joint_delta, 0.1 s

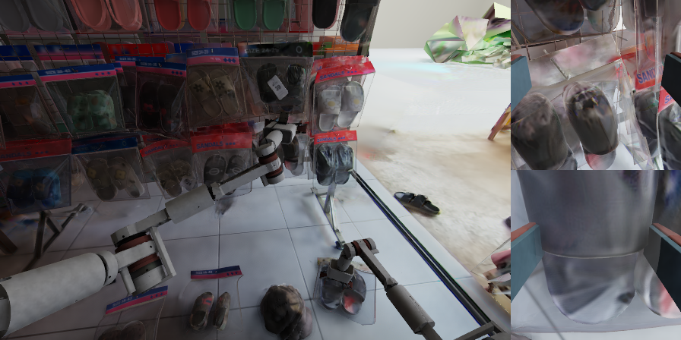R joints 132 -78 -118 -46 22 75 34, 628 -329 70, 16 -6 -99, -36 -93 0, 63. L joints -144 -109 150 -62 29 51 -64, 874 -114 717, 94 -31 -14, -31 -95 0, 78. Torso joints 43. Base. Camera 108 1 1015, 83 1 -55, 1 -100 0

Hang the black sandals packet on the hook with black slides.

R499505503477500519503459 B500500500
